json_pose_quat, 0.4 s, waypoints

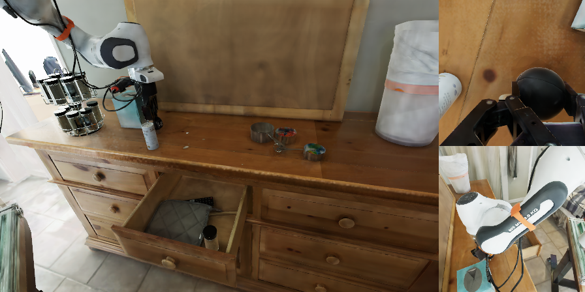R 572 265 43, -1 -3 -100, 59 81 -3, 47. Camera 302 -512 402, 51 68 -53, 77 -63 -7
{"arm": {"position": [0.572, 0.265, 0.043], "rotation": [0.002, -0.311, -0.950, 0.015], "gripper": 0.047}}

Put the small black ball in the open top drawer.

{"arm": {"position": [0.588, 0.137, 0.104], "rotation": [0.001, -0.203, -0.979, 0.000], "gripper": 0.008}}
